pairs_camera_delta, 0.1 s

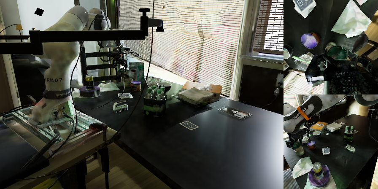R -168 -195 1769, 7 91 41, -86 -15 49, 85. Camera 545, 1 -94 -33

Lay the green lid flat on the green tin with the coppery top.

position x=+5 y=+15 z=+24 rotation rx=+0.7 ry=-0.1 rz=+0.8 grip=-39
